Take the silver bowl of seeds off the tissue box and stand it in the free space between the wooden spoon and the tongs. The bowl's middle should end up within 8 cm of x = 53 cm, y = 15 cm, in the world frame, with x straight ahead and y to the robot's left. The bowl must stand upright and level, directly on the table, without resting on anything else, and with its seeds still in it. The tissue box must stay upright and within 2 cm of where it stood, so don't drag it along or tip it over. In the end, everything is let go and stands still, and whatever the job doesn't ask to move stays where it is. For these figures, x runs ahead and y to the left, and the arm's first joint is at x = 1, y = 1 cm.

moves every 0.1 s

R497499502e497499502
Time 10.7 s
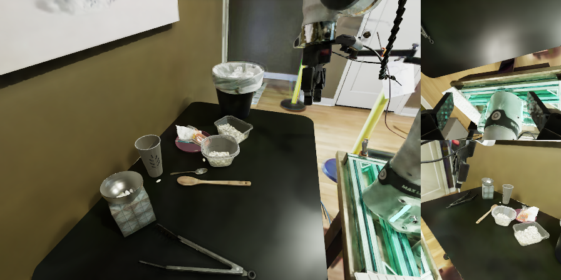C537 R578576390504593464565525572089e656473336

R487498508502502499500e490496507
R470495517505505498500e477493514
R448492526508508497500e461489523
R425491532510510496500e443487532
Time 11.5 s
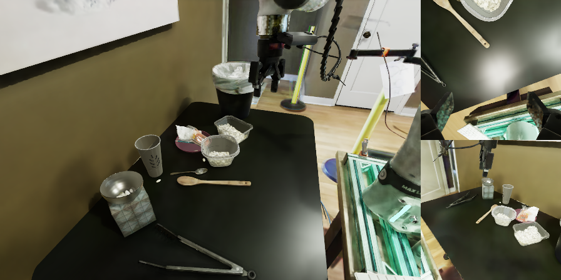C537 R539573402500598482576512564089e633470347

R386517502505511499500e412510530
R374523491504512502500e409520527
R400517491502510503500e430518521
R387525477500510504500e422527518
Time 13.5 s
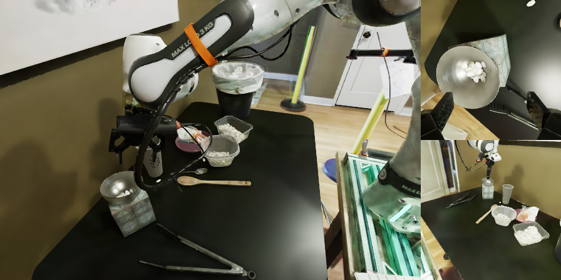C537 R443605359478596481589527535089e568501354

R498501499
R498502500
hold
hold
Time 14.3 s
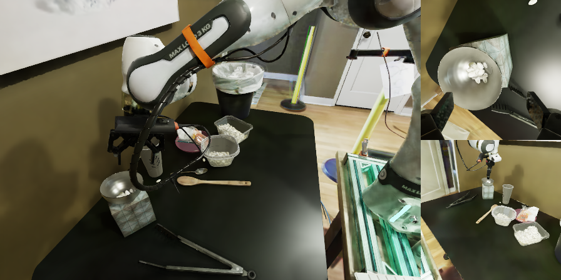C537 R442605359478596480590528534089e568502354

R502499500
hold
hold
R507505498500500499460
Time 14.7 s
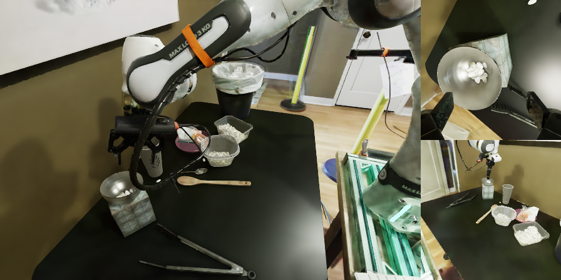C537 R443605359479596480590527534087e568502355

R513512497500500499460
R512522495500500499460
R509528493500500499463
R504524494500500500473
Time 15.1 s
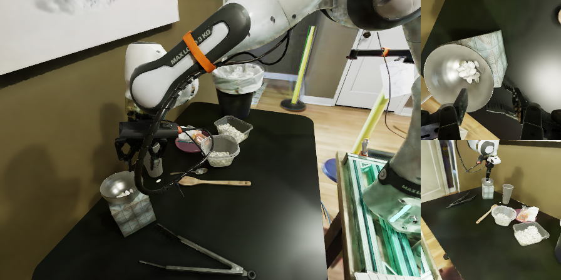C537 R446610358481596479591525534054e567502355

R499523494500500501482
R496521493500500502491
R494519493
R493517494
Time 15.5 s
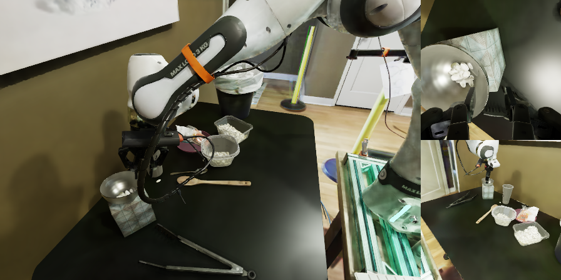C537 R446615357482596479591524533040e566505355

R493514494
R492512495
R492511495
R491509495
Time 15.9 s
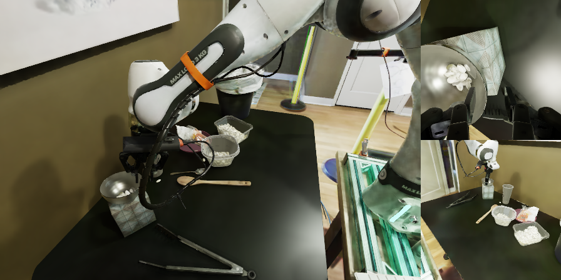C537 R446619356483596479591524533040e564506355

R491509496
R491509496
R492507496
R492505496
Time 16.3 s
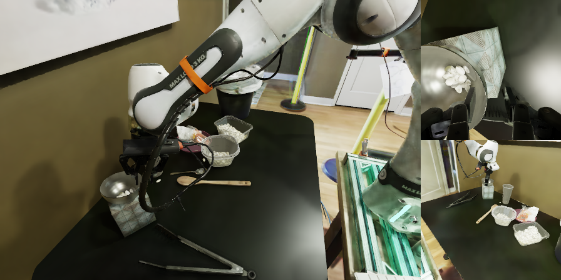C537 R446621356482596479591524533040e564507355

R493504496
R493502497
R493502497
R493502497
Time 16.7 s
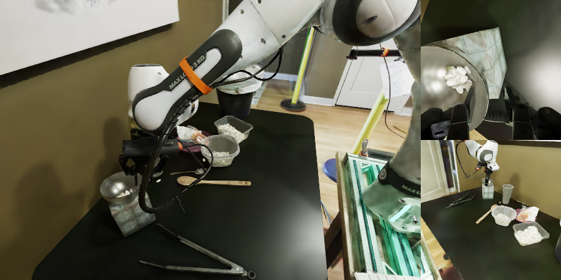C537 R445621356482596479591525533040e563508354

R495503497
R497502498
R498501499
hold
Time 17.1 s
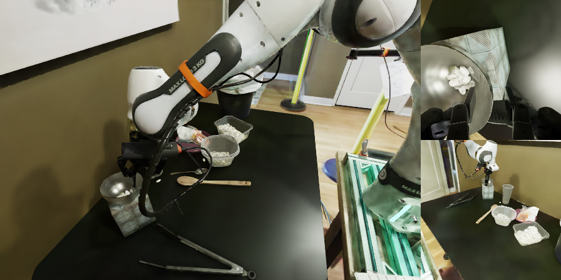C537 R444622355480596479591526533040e563508354

hold
hold
hold
hold
hold
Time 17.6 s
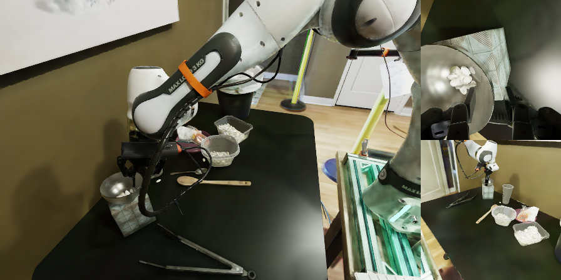C537 R443622355480596479590526534040e563508354

R501500501500499499460
R501500501500500499460
R501500501500500499463
R502500501500500499472
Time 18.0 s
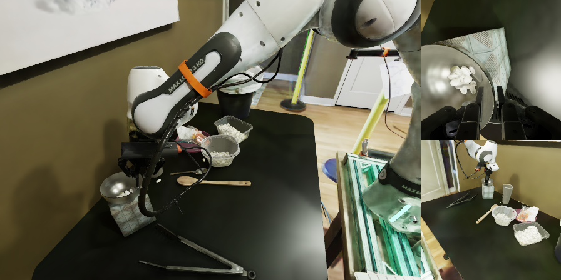C537 R443622355480596479590526534015e563508354

R502500501500500499481
R502500501500500499490
R501499501
hold
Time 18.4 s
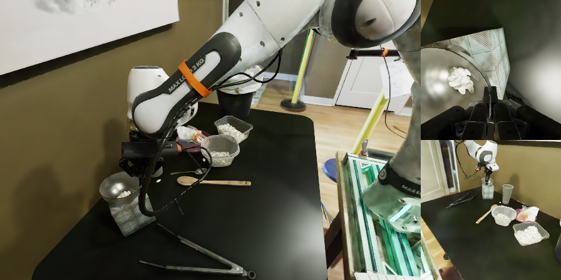C537 R444622355480596479590526534005e563508354

R501494500
R500489500
R500480500
R500471501
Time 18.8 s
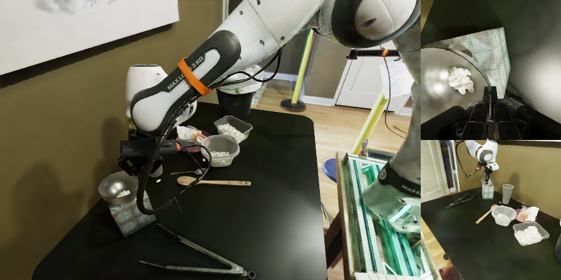C537 R443620355481596479590526534005e563508354

R502469501
R503470501
R504478501
R505486501
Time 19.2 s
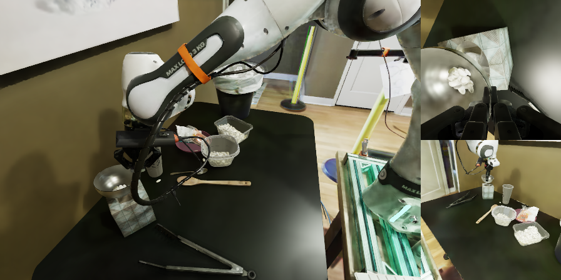C537 R442613355480596478590526535005e565506354

R505492501
R505495501
R505495501
R505495501
R505495501
R505496500
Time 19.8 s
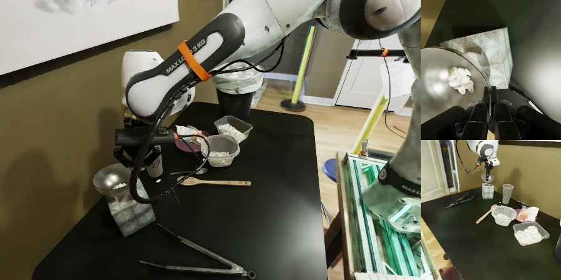C537 R442613355480596478590526534005e565505354

R505497500
R505499500
R503501500
R502501500
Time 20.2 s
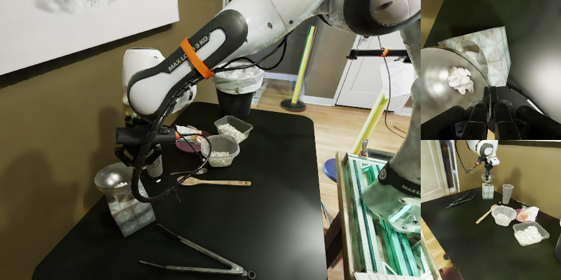C537 R444612355481596479591525534005e566504354

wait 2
R498500500
R497500500
R498500501
R498500501
R497500501
R497500500
R497500500
R497500500
R507500502
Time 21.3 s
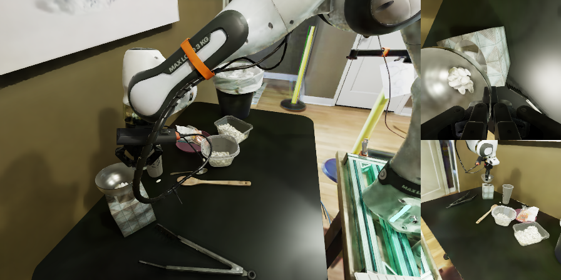C537 R444612355481596479591525534005e566504354

R517500503501500500496
R532501506502500500496
R545500507
R545499506502499499496
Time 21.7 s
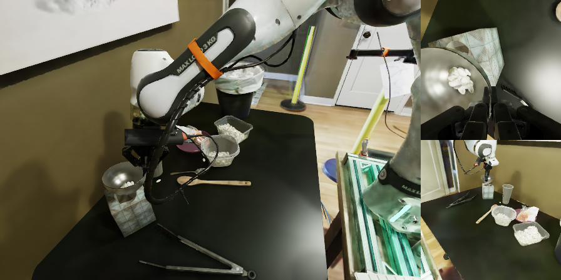C537 R450613357481596482591525533005e569500353

R550499507502498499496
R553500507502498500495
R557502508502497500496
R560504508502497500495
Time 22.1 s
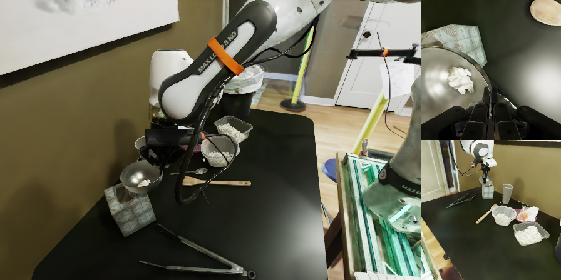C537 R462614359481597484592523533005e576492353

R560505508502497500496
R559506508502498500496
R558508507502498500496
R557510507
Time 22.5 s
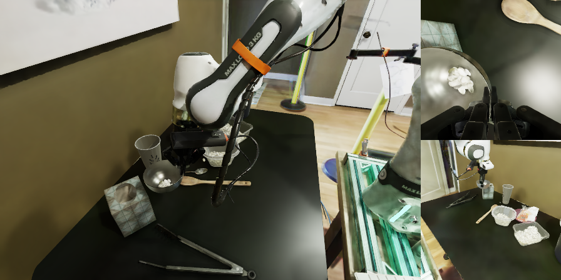C537 R477617362483598487592521534005e583486352

R555512507502498500496
R553515507
R550518506502498500496
R548520506
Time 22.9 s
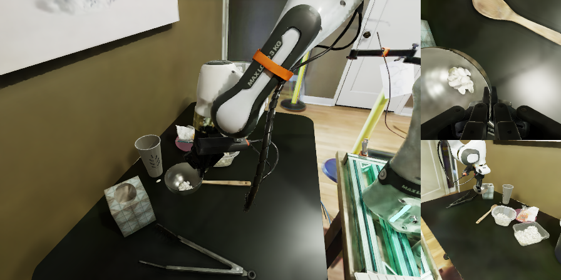C537 R492623364484598490592519535005e587483352

R544525505
R540528505
R536531504500498501496
R529535503
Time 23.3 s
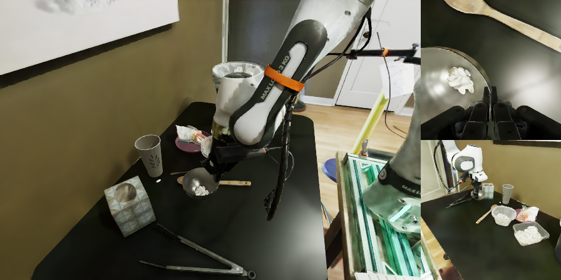C537 R504631366484598492592518535005e587483353

R522538501
R515536500
R508533500
R503528500
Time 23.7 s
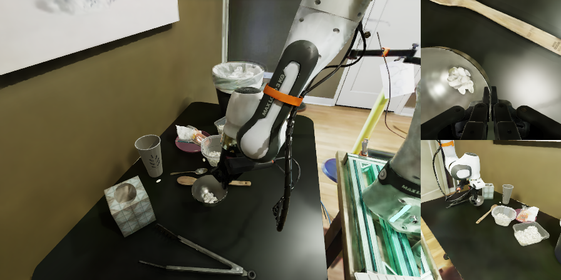C537 R510641367484598492592517536005e583486356

R500523500
R498519500
R497516499
R495514499
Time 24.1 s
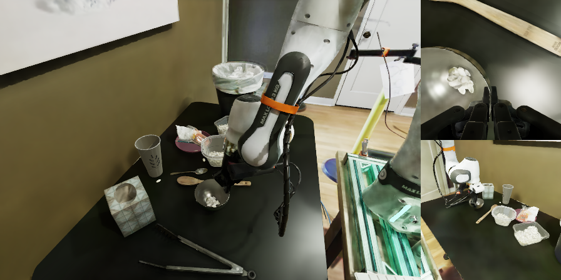C537 R511646367484599493592517536005e580489358

R494513499
R493512499
R493512499
R493512499
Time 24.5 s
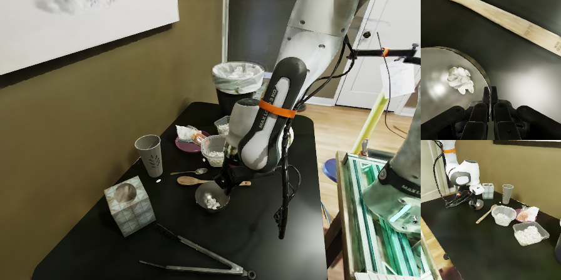C537 R512649367484598493592517536005e578491360

R493509499
R493507499
R493505499
R493503499
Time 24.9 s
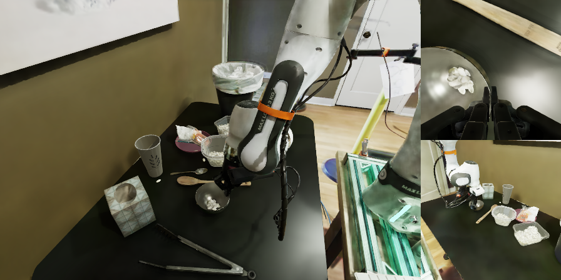C537 R512650367484598492592517536005e577492360

R493503499
R493503499
R494503500
R496503500
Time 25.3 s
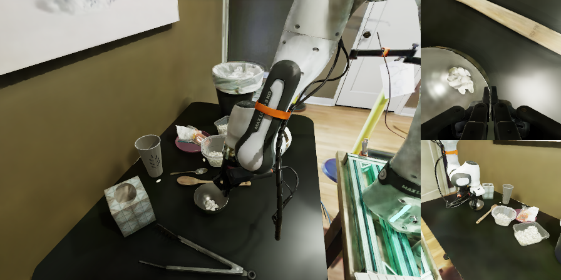C537 R510651367483598491591519536005e577493361

R498502500
hold
hold
hold
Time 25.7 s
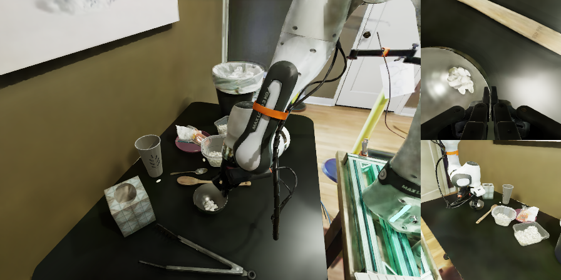C537 R510651367483598491591519537005e577494362

hold
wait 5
R501498500500500500536
R502497500500500500536
R502495500500500500534
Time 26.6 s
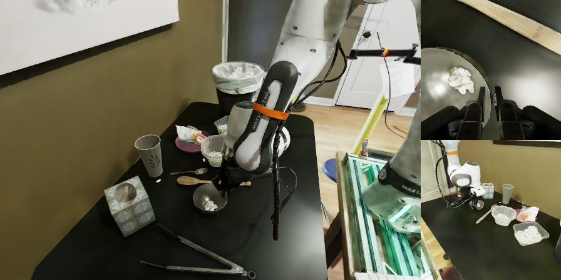C537 R509651367483598491591519537020e577494362

R503493500500500500525
R504484501500500500516
R507476502500500500508
R512458503
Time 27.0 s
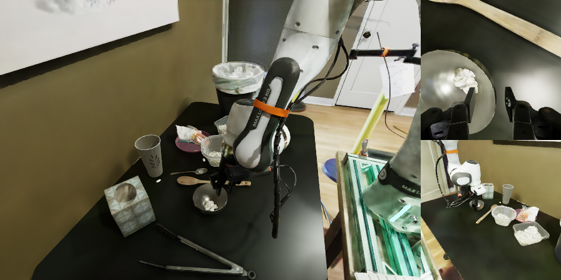C537 R508648368481598492591520537041e579491361

R517443503
R520442503
R521446503
R519464500499500497500
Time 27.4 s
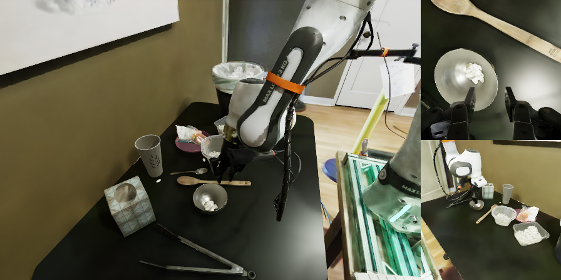C537 R509633370480598491590522537041e589483357

R517481497500500497500
R514493496500501497500
R512499496500501496500
R510501497500501496500
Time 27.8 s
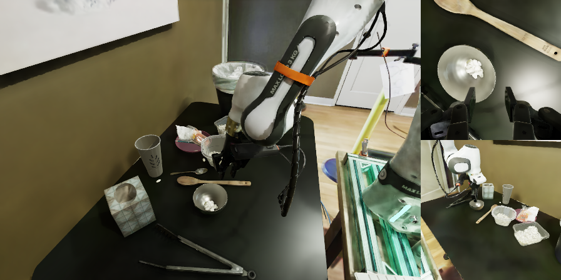C537 R511630369481598491590521537041e593480355

R509500498500501497500
R507499499
R505498499
R503497500
